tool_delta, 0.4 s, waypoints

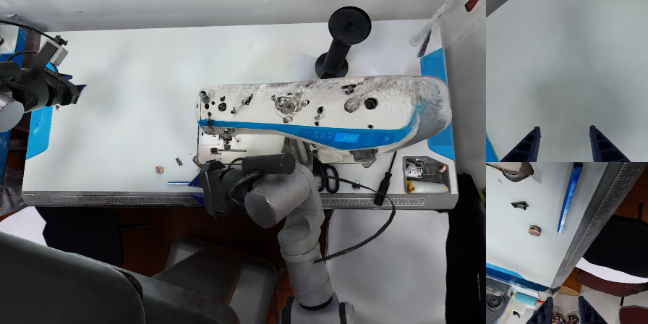R -175 726 53, -67 74 11, 17 30 -94, 22. L -494 735 339, 10 84 53, 83 22 -52, 40. Camera 843, -8 98 16, 100 8 0

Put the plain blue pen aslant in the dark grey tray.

R483498553475523517501 L500500500500500500501
